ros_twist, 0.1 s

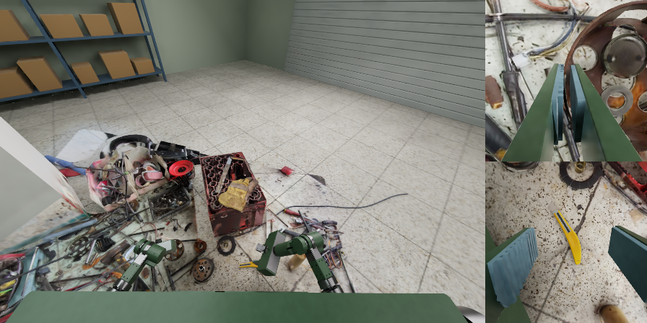R 391 -80 193, 18 38 -91, 91 -42 0, 60. L 433 389 91, 24 9 -97, 32 -95 -1, 6. Base. Camera 139 -1 1007, 73 0 -68, 0 -100 1

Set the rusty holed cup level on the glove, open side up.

right_twist: {linear: {x: 0.000, y: 0.000, z: 0.000}, angular: {x: 0.00, y: 0.00, z: 0.00}}
right_gripper: {position: 0.060}
left_twist: {linear: {x: 0.047, y: -0.055, z: 0.226}, angular: {x: -0.02, y: -0.05, z: -0.17}}
left_gripper: {position: 0.000}
cmd_vel: {linear: {x: 0.000, y: 0.000}, angular: {z: 0.00}}
